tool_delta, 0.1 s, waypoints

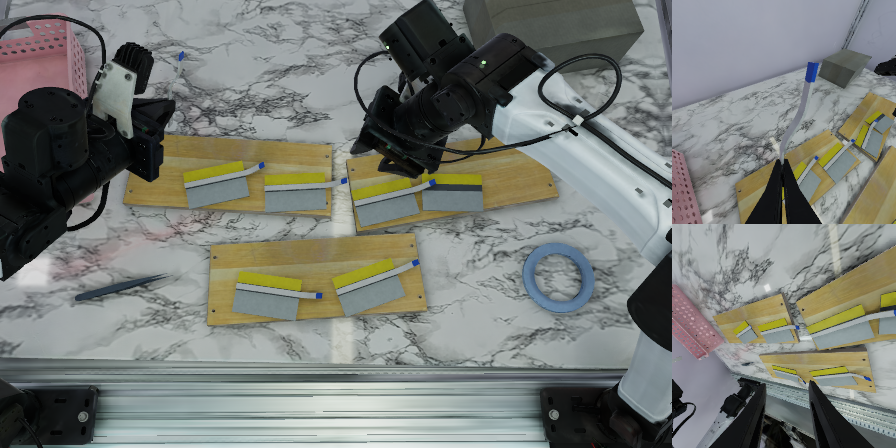R 54 696 313, -46 89 2, 83 44 -35, 41. L -200 654 354, 46 47 76, 86 -3 -50, 4. Camera 849, 1 95 30, 100 -1 0

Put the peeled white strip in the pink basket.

R536567503492499451501 L453420469511462485496
